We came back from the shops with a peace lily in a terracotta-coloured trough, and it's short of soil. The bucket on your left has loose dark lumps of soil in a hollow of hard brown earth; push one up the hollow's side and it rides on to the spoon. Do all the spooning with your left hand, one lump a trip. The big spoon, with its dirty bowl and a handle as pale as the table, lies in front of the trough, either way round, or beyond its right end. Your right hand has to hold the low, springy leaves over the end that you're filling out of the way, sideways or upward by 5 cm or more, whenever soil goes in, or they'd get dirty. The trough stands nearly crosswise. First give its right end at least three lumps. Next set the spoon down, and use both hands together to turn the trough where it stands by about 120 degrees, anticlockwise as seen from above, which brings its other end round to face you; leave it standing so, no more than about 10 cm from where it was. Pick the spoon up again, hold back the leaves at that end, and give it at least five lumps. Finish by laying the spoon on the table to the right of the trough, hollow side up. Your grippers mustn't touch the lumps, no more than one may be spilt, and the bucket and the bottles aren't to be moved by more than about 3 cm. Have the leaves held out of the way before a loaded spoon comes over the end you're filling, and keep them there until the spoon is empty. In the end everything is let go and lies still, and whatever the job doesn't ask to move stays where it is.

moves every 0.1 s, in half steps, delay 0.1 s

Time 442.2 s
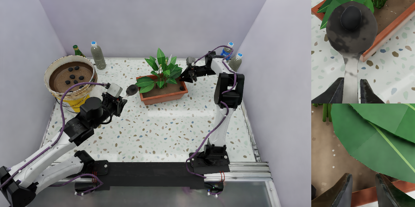C559 R537709417406533507502485599020 L471676359552523582585501447012

R500504498 L568528508504494499490
L570530506504494499490
L574530505504496499490
R500504498 L577528503502496498490
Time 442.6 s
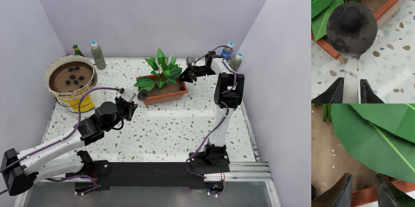C559 R537709417406533507502485599020 L484682357556524580582501442012

L576526505502496498490
L578526505502496498490
R500504498 L580522506505496497490
R500504498 L583514522504490499490
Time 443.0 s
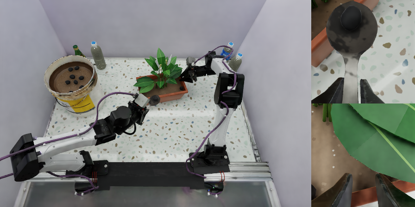C559 R537709417406533507502485599020 L496689355559527576578502438012

R500504498 L585502539506484501490
L586490553506478503490
L563476547508478499490
L548476561508472503490
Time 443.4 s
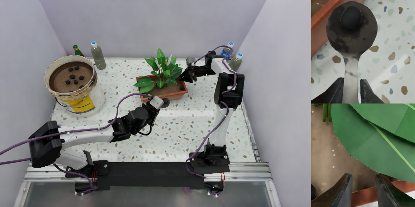C559 R537709417406533507502485599020 L509695358557531576579505439012

L538480573507466509490
L536484583506462515490
R500504498 L530496588502460523490
R500504498 L512510593499456530490
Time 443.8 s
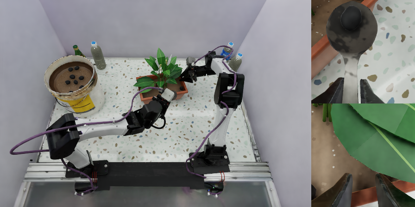C559 R537709417406533507502485599020 L519692366550530581584507446012

R500504498 L499512587499458530490
L496522581497462540490
R500504498 L491530565496470546490
R500504498 L489532551497476544490
